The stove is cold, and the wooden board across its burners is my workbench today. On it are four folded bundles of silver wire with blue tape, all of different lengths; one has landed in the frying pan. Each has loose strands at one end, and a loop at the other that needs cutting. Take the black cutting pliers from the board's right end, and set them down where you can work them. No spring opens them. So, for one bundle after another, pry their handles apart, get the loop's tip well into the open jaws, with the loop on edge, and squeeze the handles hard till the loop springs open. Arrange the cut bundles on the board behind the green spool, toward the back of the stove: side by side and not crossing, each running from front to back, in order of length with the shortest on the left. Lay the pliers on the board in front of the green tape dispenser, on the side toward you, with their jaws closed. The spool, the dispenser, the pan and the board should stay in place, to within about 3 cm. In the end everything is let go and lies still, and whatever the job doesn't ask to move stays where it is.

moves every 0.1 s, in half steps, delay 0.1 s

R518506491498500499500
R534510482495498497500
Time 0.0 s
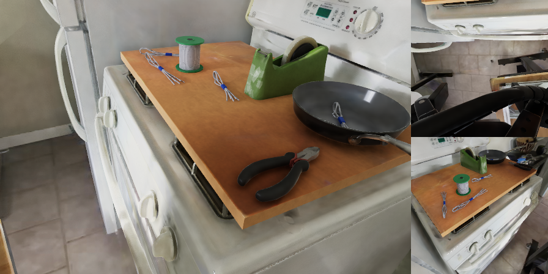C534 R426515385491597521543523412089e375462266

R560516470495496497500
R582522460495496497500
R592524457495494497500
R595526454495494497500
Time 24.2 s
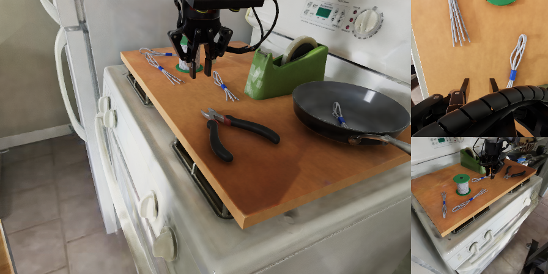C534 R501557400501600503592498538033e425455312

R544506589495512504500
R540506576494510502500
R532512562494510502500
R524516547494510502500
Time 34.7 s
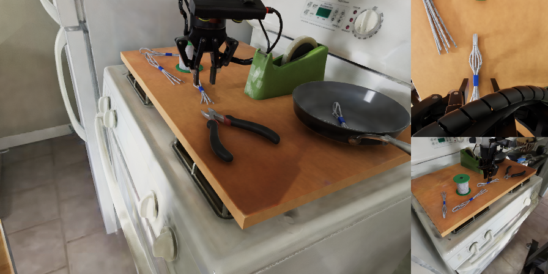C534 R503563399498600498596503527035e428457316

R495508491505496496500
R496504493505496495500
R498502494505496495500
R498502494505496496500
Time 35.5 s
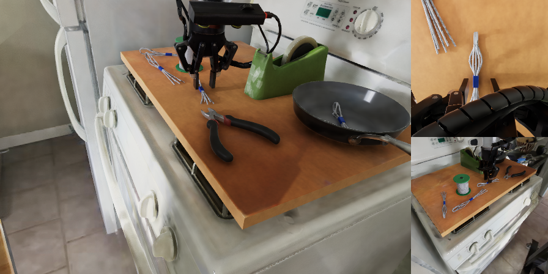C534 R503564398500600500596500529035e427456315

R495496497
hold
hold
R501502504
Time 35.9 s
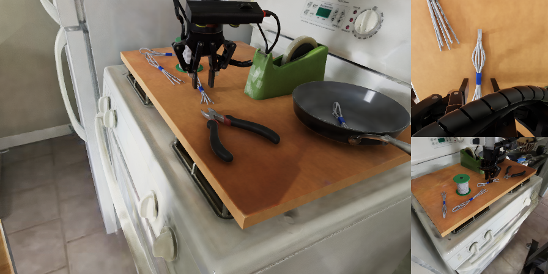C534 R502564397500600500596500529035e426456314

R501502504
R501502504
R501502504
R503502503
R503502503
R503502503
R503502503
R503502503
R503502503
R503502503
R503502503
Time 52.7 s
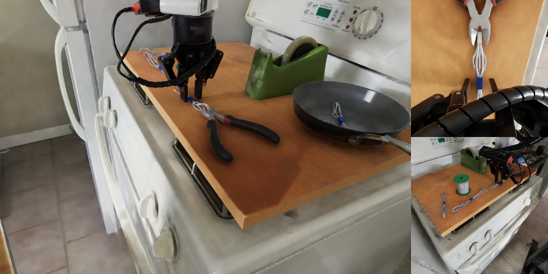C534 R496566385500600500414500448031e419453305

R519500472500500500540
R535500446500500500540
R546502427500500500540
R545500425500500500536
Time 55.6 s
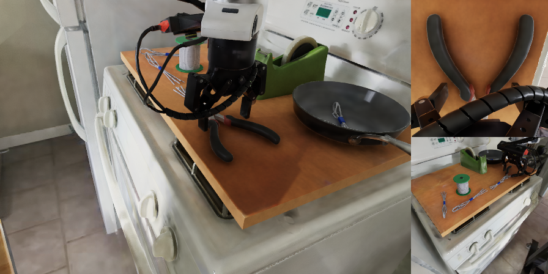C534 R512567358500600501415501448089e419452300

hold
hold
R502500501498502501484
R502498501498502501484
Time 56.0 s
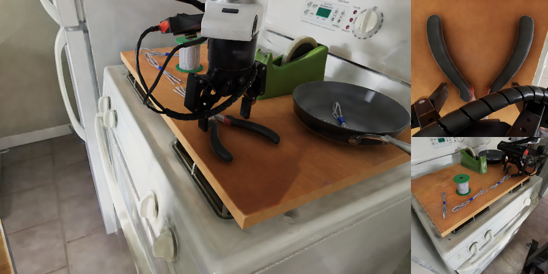C534 R512567358501600500415501448087e419452300

R502498501498502501460
R501498502499502502460
R501498502499502502460
R501498502499502502460
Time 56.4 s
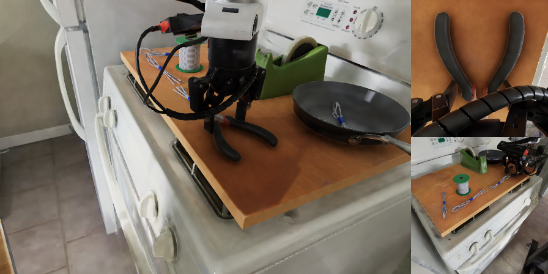C534 R512566358501600500415501448057e419452300

R498502501499502502460
R498502501499502502460
R498502501499502502460
hold
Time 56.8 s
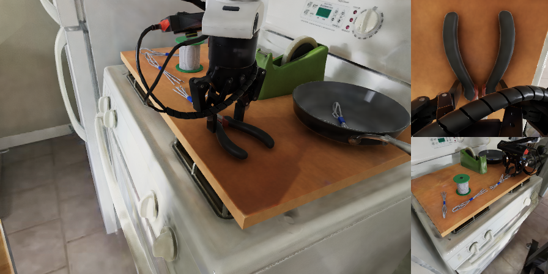C534 R512566358501600500415501448056e419452300

hold
hold
hold
hold
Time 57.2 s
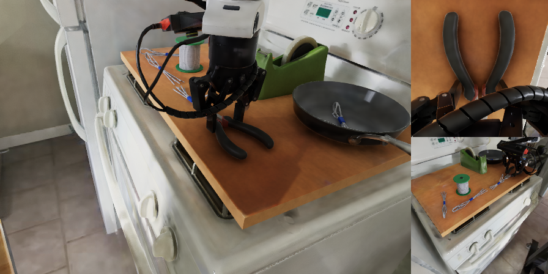C534 R512566358500600500414500448056e419452300

hold
hold
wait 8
R501502502500500500514
R501502502500500500514
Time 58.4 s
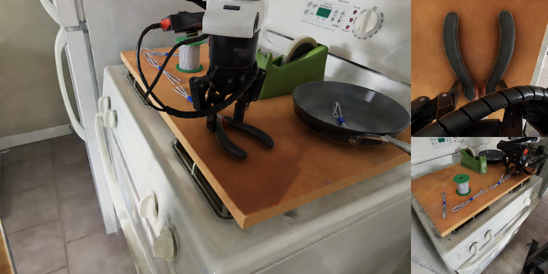C534 R512566358500600500414500449056e420452300

R501502502500500500514
R501500502502500499507
R503492503
R504488505
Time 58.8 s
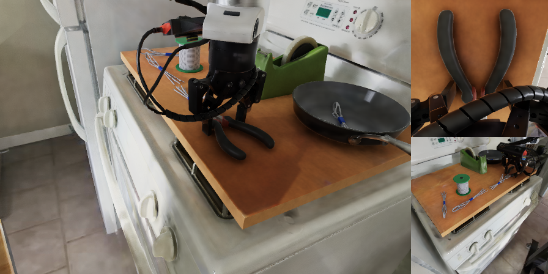C534 R512568358499600499414498449070e420452300

R504488505
R503490503
R501492502
R498494501
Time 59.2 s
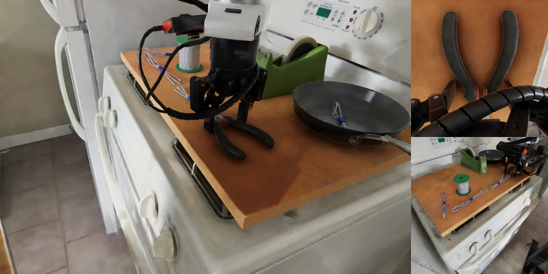C534 R512567358499600499414499449070e420452300

R498496501
R496482499
R496466499
R498458492
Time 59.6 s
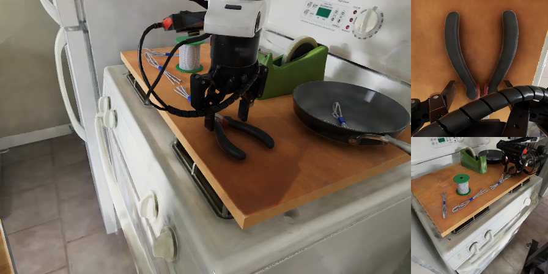C534 R513565358501600500414501449070e419452300

R501454487
R512462463497498503460
R525472443497496503460
R536488428497496503460
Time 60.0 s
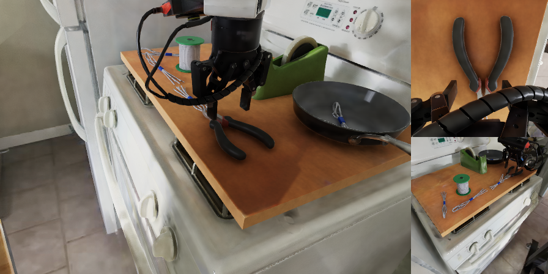C534 R514559357502600502414502449057e417451297

R537500425495494505460
R528504436495494505460
R518514455495494505464
R511522472495494504475
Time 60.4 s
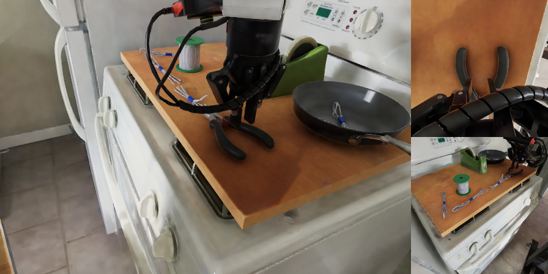C534 R519559348502600502414503449016e417451296

R507530481495494504484
R504536486495494504495
R504538486497494503500
R507532488497496503500
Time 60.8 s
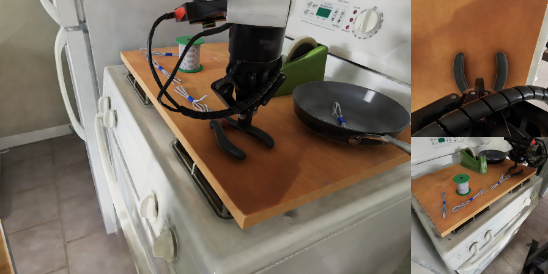C534 R519561347501600501414501449001e418452297

R507530488
R509530489
R509528489
R507526490
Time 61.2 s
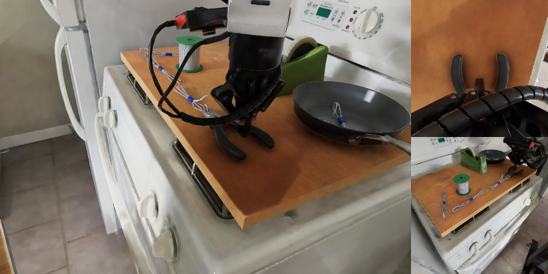C534 R519563347500600500414500448001e419452298

R507522490
R507518490
R507516490
R507516490500496500525
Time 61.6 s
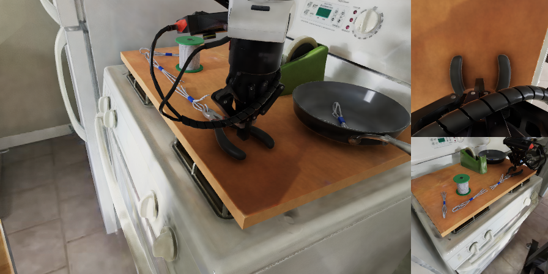C534 R519564347500600500414500449001e420452298

R506518490500496500525
R506516490498496501540
R502512493498498501540
R503506497500498500533
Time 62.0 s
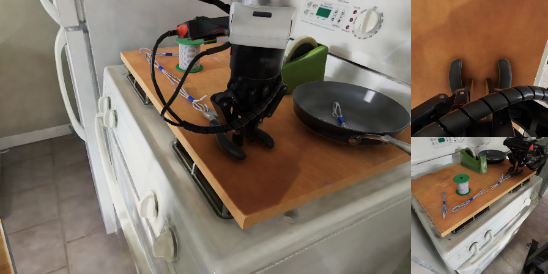C534 R519566346500600500415500448033e421452298

R501504498500498500524
R501504498500498500515
R501504498500498500505
hold
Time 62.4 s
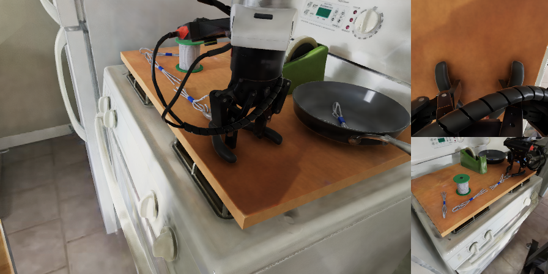C534 R520566346500600500415500447057e421452298

hold
hold
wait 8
R498496501500502500491
R498492501500502500491
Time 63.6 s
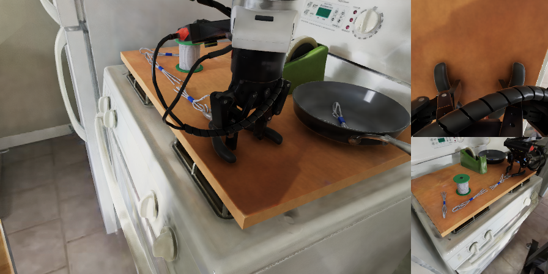C534 R520567346500600500415500447055e421452298

R498474501500502500492
R498456501
R482434526495502497494
R463418552491502496495
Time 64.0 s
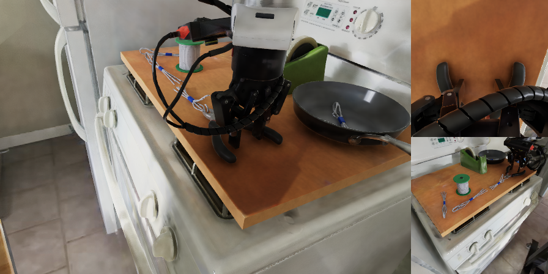C534 R520564347501600501416501446047e420452298

R446426574489504497490
R439442584486504496494
R439462578484506496494
R444476572484506494500
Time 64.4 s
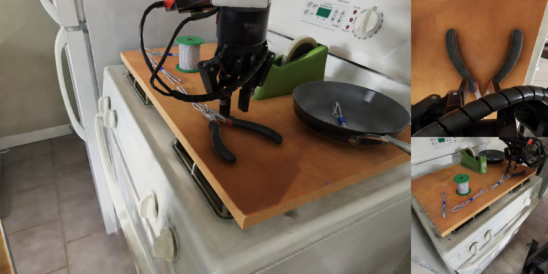C534 R513557359503600499416502446036e416451298

R447482571482508495500
R449484571484508494500
R450492572484508494500
R456498571484508494500
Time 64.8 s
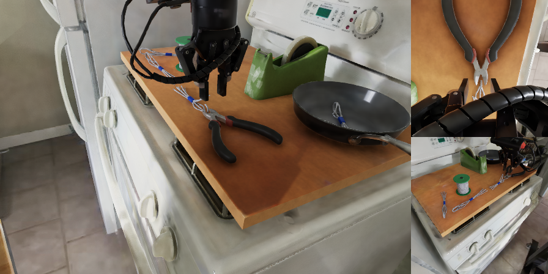C534 R504556371505600495416502447036e415451300

R462504565484506494500
R473504551484506496500
R482510538486506496500
R489512528486508496500
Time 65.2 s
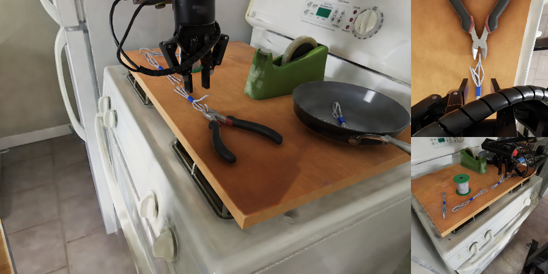C534 R498558380507599491415501447036e416452303

R493514521488508495500
R495512520489506497500
R497510518491506496500
R499506517491506496500
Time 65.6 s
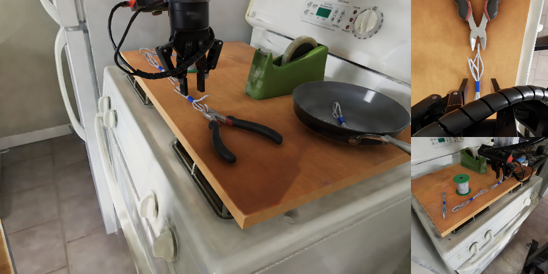C534 R496561382507599488415500448036e418452305

R501506512492504494500
R503506510492504494500
R505508509495504495500
R507506509495504495500
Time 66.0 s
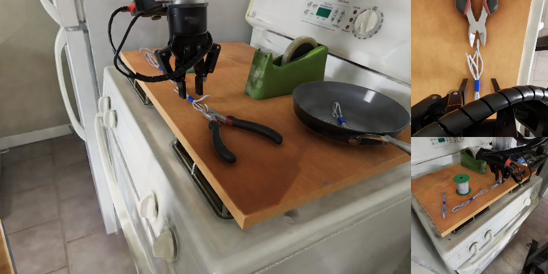C534 R496563383507599487415499448036e419453307

R507502509496504495500
R507498509496504495500
R507494509496504495500
R506492507496504495500
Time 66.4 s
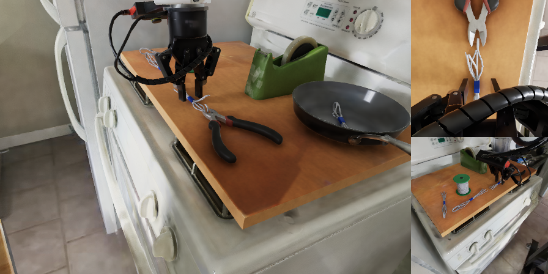C534 R496565383506599486415498448036e420453307

R506492507496504495500
R504494507496504495500
R502496506
hold
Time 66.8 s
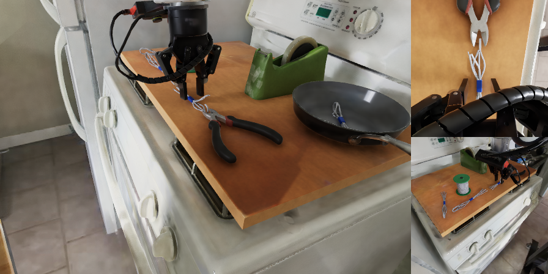C534 R497564384509599486414500449036e420453308

hold
hold
R499498496
R499498496
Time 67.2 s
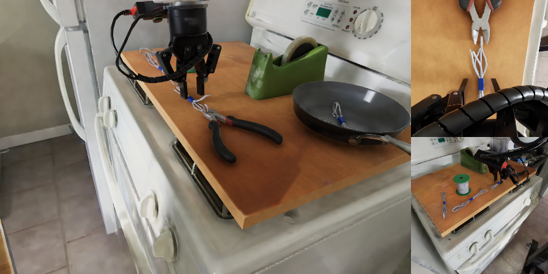C534 R497564384509598485414500450036e420453308

R499498496
hold
hold
hold
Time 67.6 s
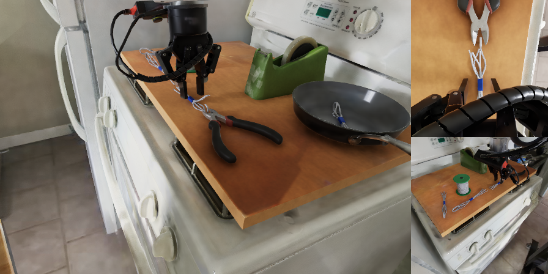C534 R497564384509598485414500450036e420453308

R499508498
R500518500
R500520500
R500520500
R502516499502502499494
R502510501504502499494
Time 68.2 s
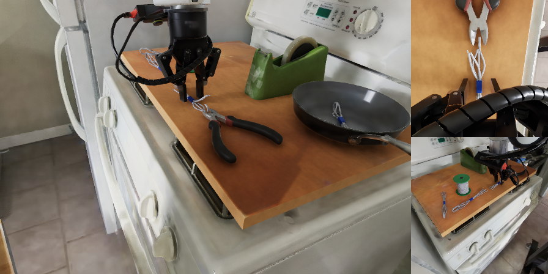C534 R496566384508598483414498450035e421453309

R502506501503500497491
R503504503
R503504503503500497471
R502504501504500499475
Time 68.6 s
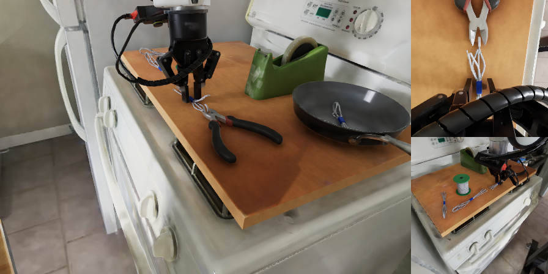C534 R496566384508598484413499450023e421454309

R500504500504500499478
R499504498502500499488
R499504498502500499492
R499504496502500499492
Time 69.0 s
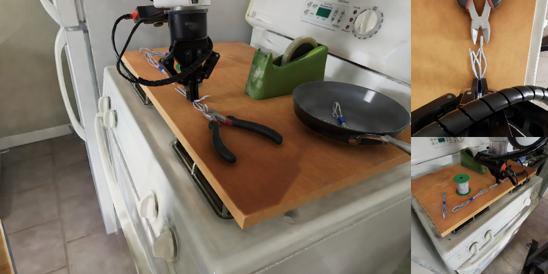C534 R497566384509598484413500450008e421454309

R499504496500500500492
R499504496
R499504496
R499504496
R499504496
R499482496
R499462498500496500493
R499426511500480500493
R501394525500464500493
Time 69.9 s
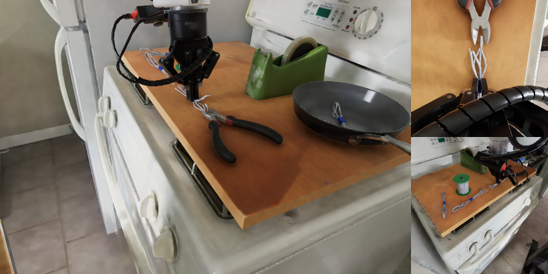C534 R497564385510598485414501449008e420453308

R503378553499450502493
R501378577497444503493
R503402593495444504493
R507426598495448505493
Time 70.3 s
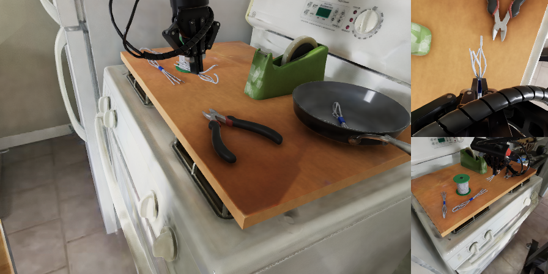C534 R499549393515598490429504430008e419453308

R511450590493454506493
R520466592491456507493
R525472597491456507493
R526474592491458505493
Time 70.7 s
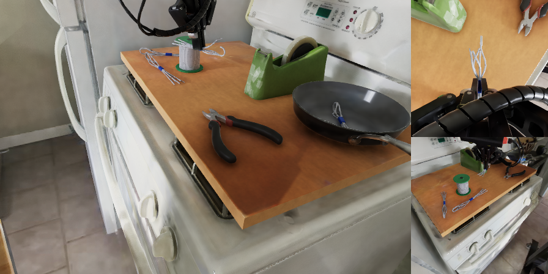C534 R500543406517598493445504417008e422455313

R529476596493456504493
R532478597493456504493
R530478591493458504493
R535480592491456505493
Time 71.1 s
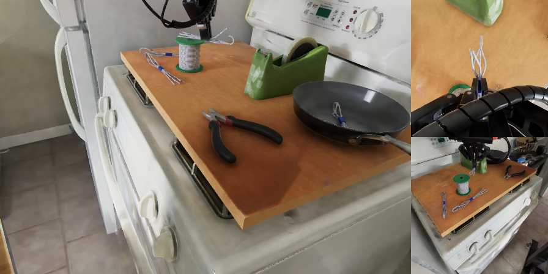C534 R505541419518598497462504407008e428459321

R538482595491456505493
R538484589493458504493
R541486592493458504493
R545488593493456504493
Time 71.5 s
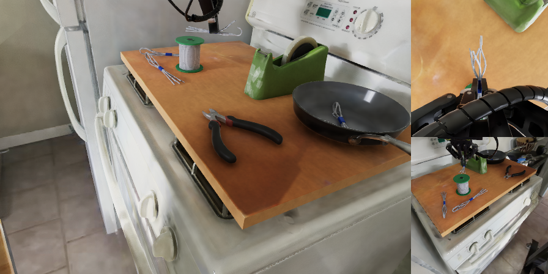C534 R510540430519598499481503402008e435465329

R544490587493458504493
R546500589495456504493
R550510590495456504493
R548514582495458504493
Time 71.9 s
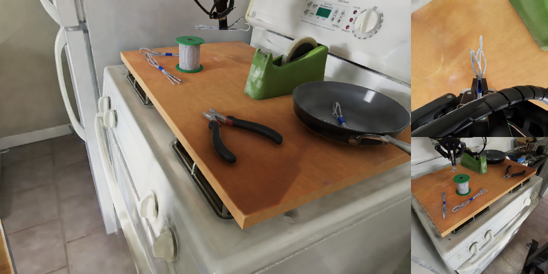C534 R517541442519598502500502400008e442474338

R545532577495456504493
R541548570495454504493
R535552559494458502493
R525558545494460502493
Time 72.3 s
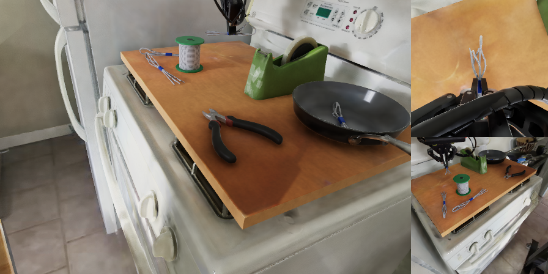C534 R523549451518598505520501402008e447485345

R516554535496462501493
R510548526498464501493
R508538523500468500493
R506518515501478502493
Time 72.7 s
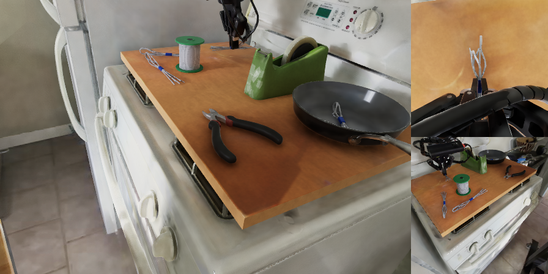C534 R525559455517598506535500406008e450492349

R502514508501484502493
R502510506501486502493
R500510506501488502493
R497514505498490501493
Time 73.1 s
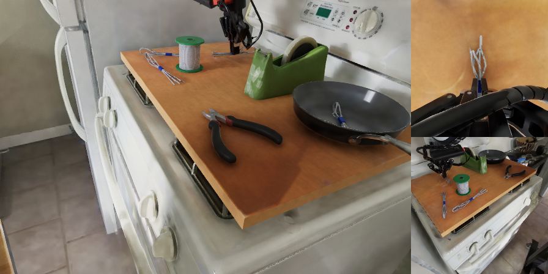C534 R526562456516598507539500408008e451493349

R495514504498490501493
R495510504498490501493
R496510501500492500493
R496510501500492500493
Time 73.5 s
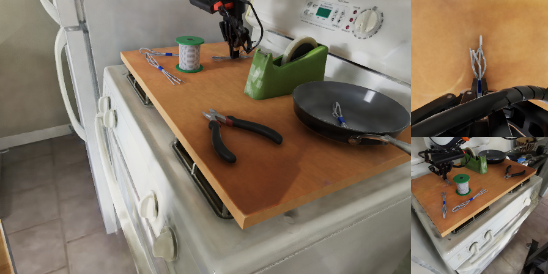C534 R526565456516598507540500409008e452494349

R496504501498492501493
R496500499499494502493
R496500499499494502493
R496500499499494502493
R496500499499494502493
R496500499499494502493
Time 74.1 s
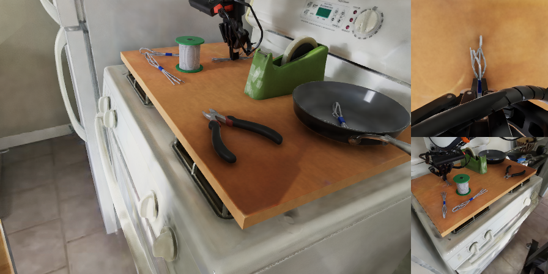C534 R526566456517598508541500409008e452494349

R496500499499494502493
R496500499
R495500497
R495500497
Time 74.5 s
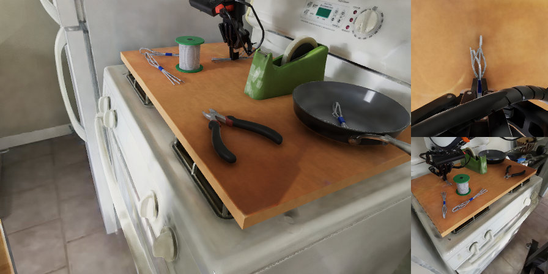C534 R526566456516598508543500410008e452494349

R497500497
R497500497
hold
hold
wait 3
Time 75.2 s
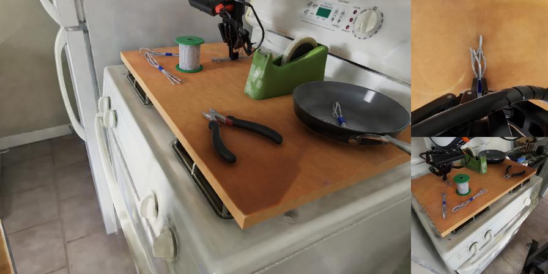C534 R526565456515599508544500410008e452494349

hold
hold
R500500500500500500516
R500500500500500500516
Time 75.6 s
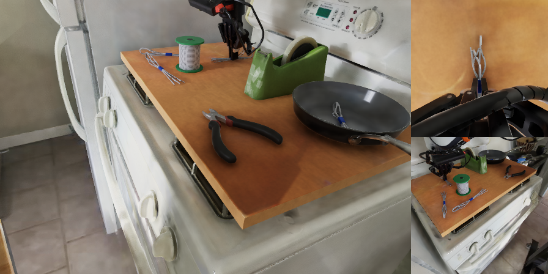C534 R526565456515599507544500410008e452494349

R500500500500500500515
R502498506501500498505
R502498506
R504498505
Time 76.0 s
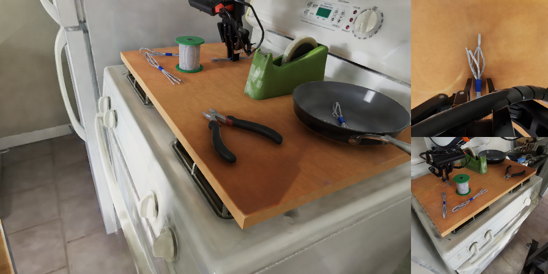C534 R525566455515599507544500410024e452494349

R504498505
R504498505
R504498505
R504498505
R503498503
R502480501501502498500
R502464499500504500500
R483452507498520501500
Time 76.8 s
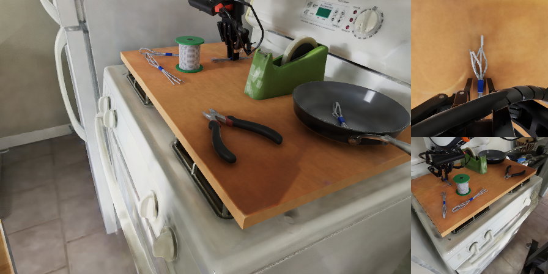C534 R526565456515599508544500410024e452494349

R462444513497534503500
R435454519495548505500
R419466523496554507500
R413482523496556507500
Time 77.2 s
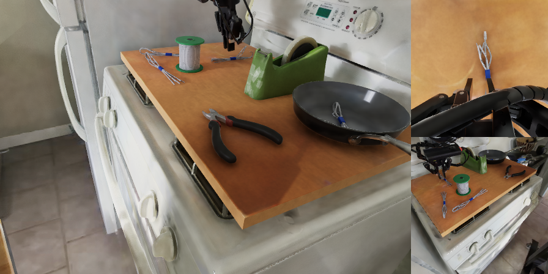C534 R519558459516599505528500404024e449494352

R414492518496558509500
R415498510499560511500
R416498505499560511500
R416498497499560513505
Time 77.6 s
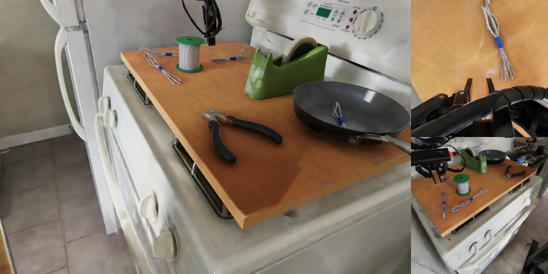C534 R506558464514599501501501400024e444494355

R411496488499560513505
R410492478499560513505
R407490466497560511500
R407488458497560511500
